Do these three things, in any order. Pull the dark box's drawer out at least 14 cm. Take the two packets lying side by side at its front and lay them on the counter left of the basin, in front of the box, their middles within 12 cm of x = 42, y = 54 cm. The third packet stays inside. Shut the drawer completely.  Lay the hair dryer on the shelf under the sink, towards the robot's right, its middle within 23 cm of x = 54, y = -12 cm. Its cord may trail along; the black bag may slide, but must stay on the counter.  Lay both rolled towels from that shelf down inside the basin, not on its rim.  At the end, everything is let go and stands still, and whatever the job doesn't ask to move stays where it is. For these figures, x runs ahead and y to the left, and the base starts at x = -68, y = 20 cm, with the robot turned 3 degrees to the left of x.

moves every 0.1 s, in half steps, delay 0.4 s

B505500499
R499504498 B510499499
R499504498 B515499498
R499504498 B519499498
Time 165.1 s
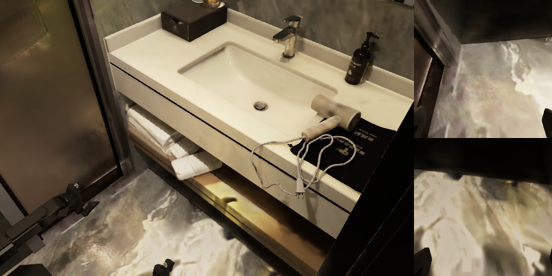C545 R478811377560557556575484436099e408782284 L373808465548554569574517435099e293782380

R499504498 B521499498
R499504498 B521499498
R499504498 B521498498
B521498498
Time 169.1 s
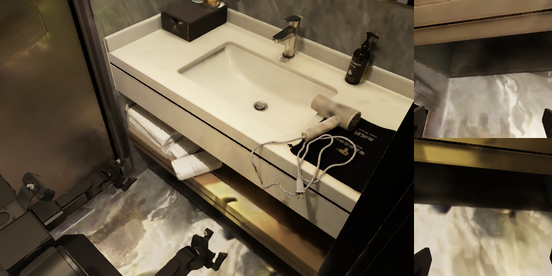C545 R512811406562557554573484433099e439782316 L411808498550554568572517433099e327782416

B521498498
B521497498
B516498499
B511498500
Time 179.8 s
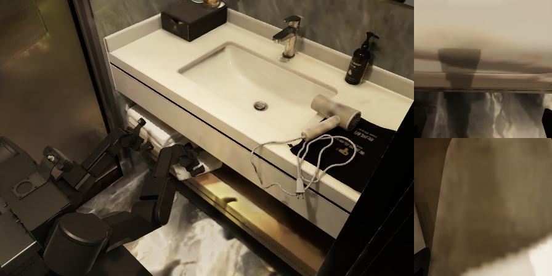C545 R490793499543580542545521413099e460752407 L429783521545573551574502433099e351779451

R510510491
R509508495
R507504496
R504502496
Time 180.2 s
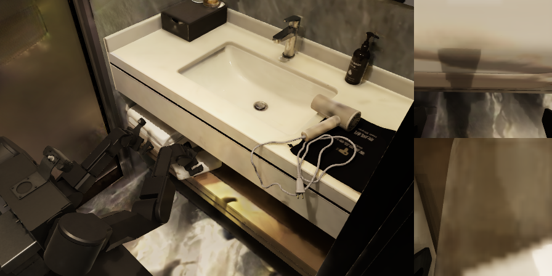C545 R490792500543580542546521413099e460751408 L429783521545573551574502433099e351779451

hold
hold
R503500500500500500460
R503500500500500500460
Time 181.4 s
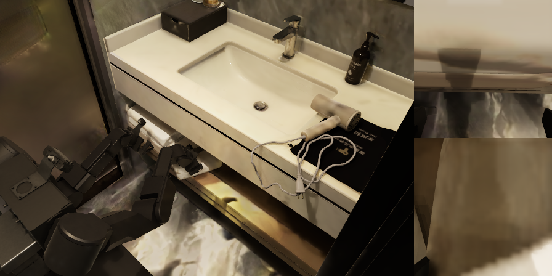C545 R491793499543581540545520413079e461751407 L429783521545573551574502433099e351779451

R483486454503480494490
R484486452503482494490 L519500483
R477482445502478493490 L537500466
R482476435503474492490 L559498449500502500500
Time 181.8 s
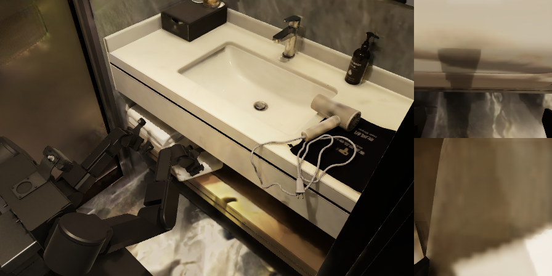C545 R491788489542582540550516415079e467753400 L429783521545573551574502433099e351779451

R487488453502482496490 L549498459
R484488452502482496490 L546494461
R476486446500478494490 L544494465
R481480431502476493490 L559494452500502500500
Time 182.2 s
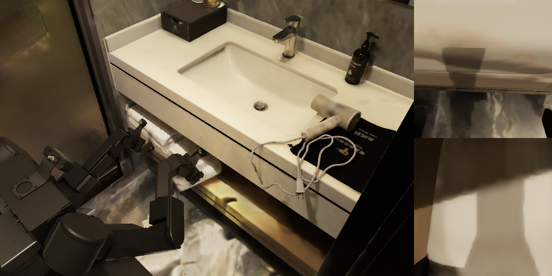C545 R490787480540581543559513420079e474757388 L431783519543573553575503434099e353779450

R486492448502484496490 L549494461e526496498
R481490450502482496490 L546498464e521494502
R474488445499476496490 L544502465501500504500
R478486425500476494490 L549506458
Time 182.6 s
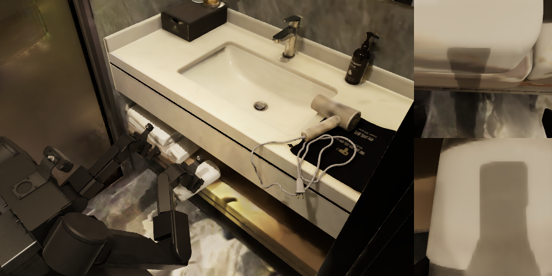C545 R489786468537580546569510428078e480758375 L439783513542573553575504435099e359780446

R486494446500484497490 L547506457
R480486451500484497490 L546504461e521492505
R480478445500480497490 L546502467501498501500e523490514
R485472427502478496490 L556502460504502504500
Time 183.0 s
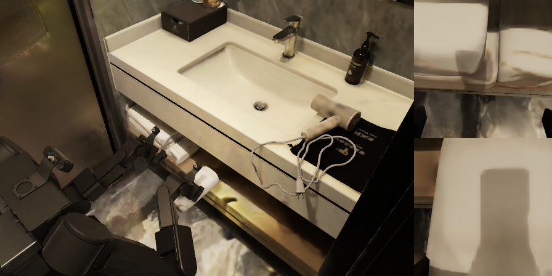C545 R489785454535580549578504438078e485757360 L448781505541573555576505436099e365779445

R491484446500488497490 L537506472
R495466459501494499490 L542508486501502504500
R495446464506494500490 L545506508505498506500e532476533
R504430453509494498490 L553506514505498506500e540468544
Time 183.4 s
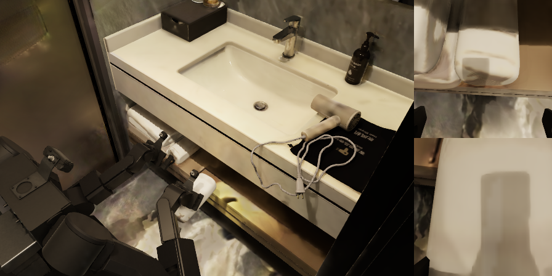C545 R487784445531580551584501446078e488755349 L455781499541573555577505436099e370778445

R506450465506496497490 L538506509505502506500
R492476488 L524516527505498509500
R483494502 L528516537505498509500
R484496504 L532510541505496509500e530464545
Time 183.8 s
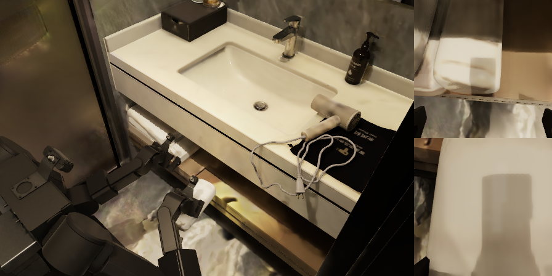C545 R488778435530580552586500450078e491751339 L463781498539572557578508437099e376775446

R484496504 L523504525504498504500e519472539
R484496504 L518508516507502507500
R489496502 L506516527504498507500
R493496501 L506520527504496507500
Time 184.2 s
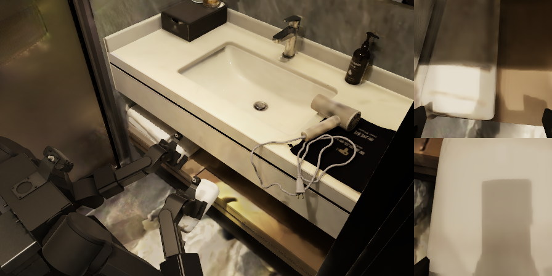C545 R490774432531579553587499450078e493747334 L469782504536571561578513439099e381771452

R496498501 L510506523504498504500
L511506515e509478527
L508508515501498504500e506478530
L506502522508500506500
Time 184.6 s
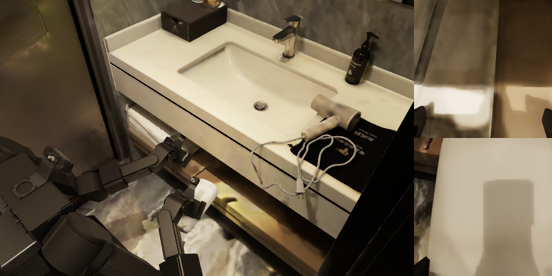C545 R489774432530579553587500451078e492748334 L474782507534569564578516440099e385766456

L500508524504498504500
L499512517503498506500
L498510510
L500504506e501492513
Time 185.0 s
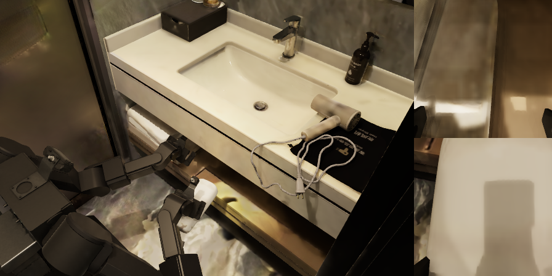C545 R489774432530579554587500451078e492748334 L477782509534569564578517440099e388763460

Le499492511
L498502507
L492504510
L491506508
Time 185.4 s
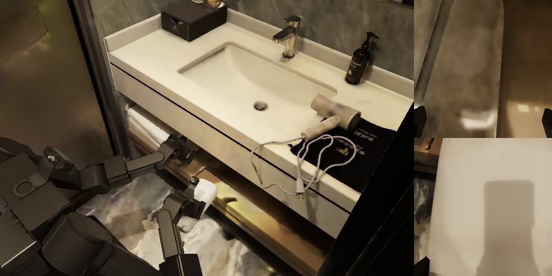C545 R489774432530579554587500451078e492748334 L477783511532568566579519441099e389762461

L494504505
L499504501
hold
hold
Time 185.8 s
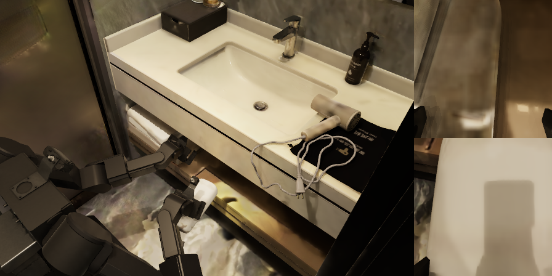C545 R489774432530579554587500451078e492748334 L477783512532568566579520441099e389761462

hold
hold
L495502507
L488506514499498501500
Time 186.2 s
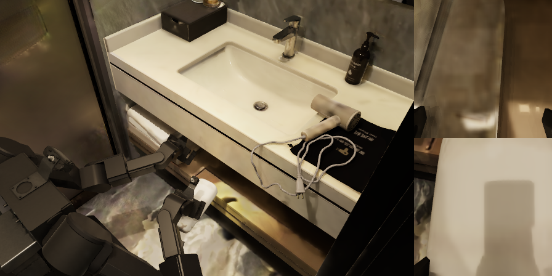C545 R489774432530579554587500451078e492748334 L477783512531568566579521442099e388761462

L481510520497496503500
L478510523496496501500
L485520513493496504500
L491530508490496507500e502488514
L497524503491498505500e505486514
L500514503
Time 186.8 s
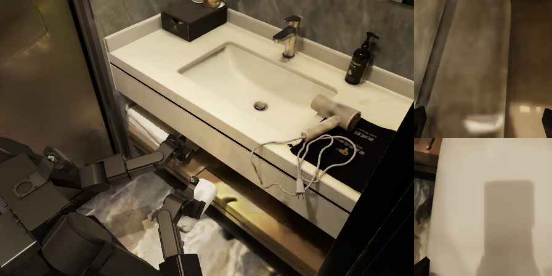C545 R489774432530579554587500451078e492748334 L475784514530569566579521442099e388760464

L503518497497498503500
L506524492494498503500
L506516492
L509514486
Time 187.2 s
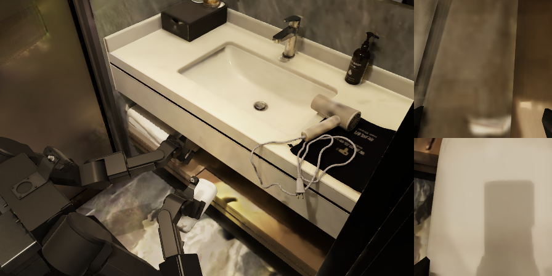C545 R489774432530579554587500451078e492748334 L474788515528572563579520442099e388759465

L512516484e510492502
L514520482496500501500e513490502
L510514488500504506500
L507510493
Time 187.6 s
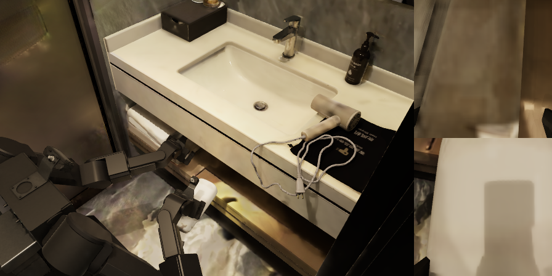C545 R489774432530579554587500451078e492748334 L473791516525573563579522443099e389758466

L510504491
L509502489
L510498488
L512498486
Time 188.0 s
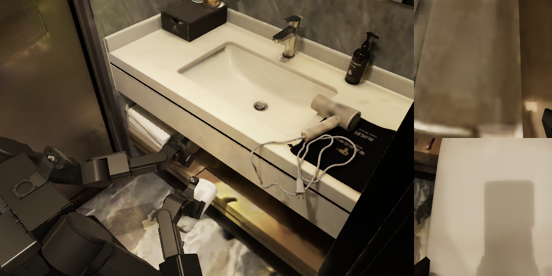C545 R489774432530579554587500451078e492748334 L474794515524575562580521443099e390757466

L510498488
L510498488
L506500492
L503500497
hold
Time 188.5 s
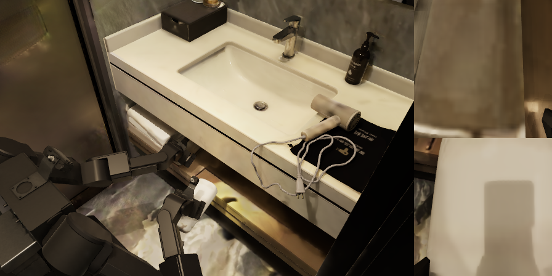C545 R489774432530579554587500451078e492748334 L474794515524575562579522443099e390757466

hold
L501500499499500499460
L501500499500500500460
L501500499500498500460
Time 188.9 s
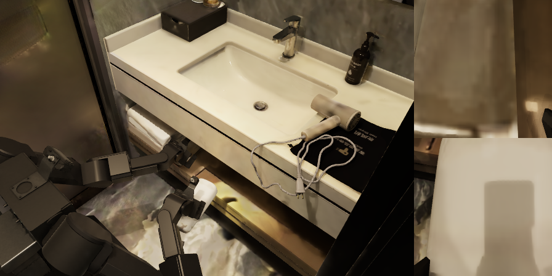C545 R489774432530579554587500451078e492748334 L475794514525575562579521443099e390757466

L500500500500498500460
L499500501500500500460
L496500504500500500460
L496500504500498500460
